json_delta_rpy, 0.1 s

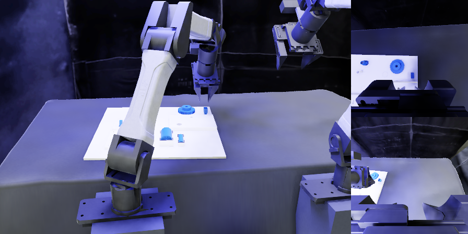R 330 -249 209, 70 0 -71, -1 -100 -1, 74. L 443 -14 78, 51 -5 -86, -10 -100 0, 28. Camera -576 231 441, 92 -13 -38, -14 -99 0

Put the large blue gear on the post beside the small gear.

{"left": {"position": {"x": 0.9, "y": -0.2, "z": -2.6}}}
